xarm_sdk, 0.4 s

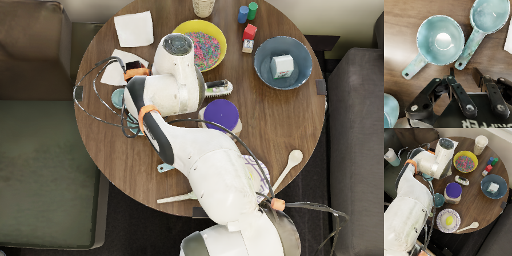R 588 233 29, -7 19 -98, 98 21 -3, 42. Camera 147 117 1219, 30 1 -95, 4 -100 0
arm.set_servo_cartesian([588.5, 232.9, 28.9, -178.1, -11.3, 101.7])
arm.set_gripper_position(403)

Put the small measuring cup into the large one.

arm.set_servo_cartesian([585.0, 231.8, 11.3, -179.7, -11.3, 103.8])
arm.set_gripper_position(396)
